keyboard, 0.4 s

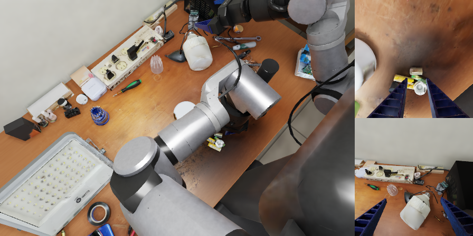R 86 476 499, -69 56 46, 57 2 82, 103. L 142 674 202, 1 100 1, 97 -1 -24, 36. Camera 720, 0 94 34, 100 0 0

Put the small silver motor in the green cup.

L> a1 f23 x1
